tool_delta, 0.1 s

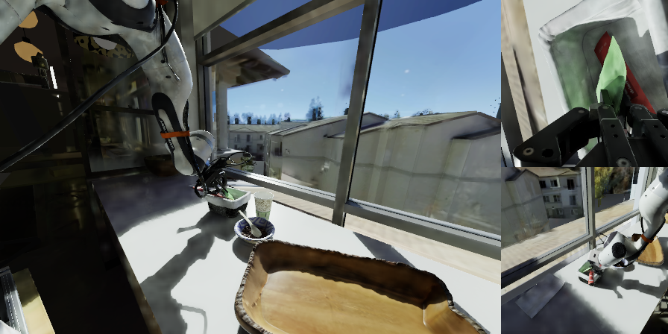R -119 294 730, 51 77 38, -62 64 -46, 13. Camera 388, 0 22 97, 100 -2 0

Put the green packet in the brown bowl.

R505492471498500499487
